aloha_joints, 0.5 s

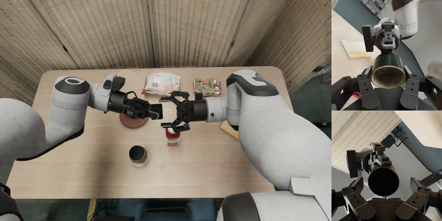R joints 46 15 -46 -135 92 78 -55, 447 22 294, -11 99 0, -71 -8 -70, 85. L joints 18 5 -14 -133 -71 93 47, 449 46 296, -14 -96 -24, -71 -7 71, 53. Camera 177 -23 901, 42 5 -91, 5 -100 -3
[0.307, 0.088, -0.242, -2.323, -1.234, 1.623, 0.828, 0.62, 0.802, 0.270, -0.798, -2.348, 1.607, 1.364, -0.966, 1.00]

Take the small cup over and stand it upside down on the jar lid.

[0.307, 0.089, -0.242, -2.321, -1.234, 1.623, 0.828, 0.15, 0.811, 0.261, -0.792, -2.355, 1.625, 1.387, -0.973, 1.00]
